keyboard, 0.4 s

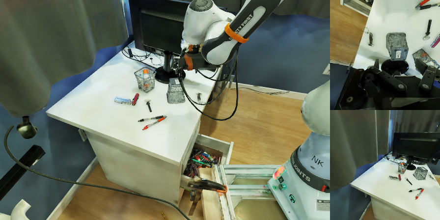R 91 503 771, -5 93 36, -100 -2 -7, 88. Camera 712, -1 69 72, 100 1 0

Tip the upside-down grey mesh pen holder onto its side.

> a13 f19 w7 i1 l1
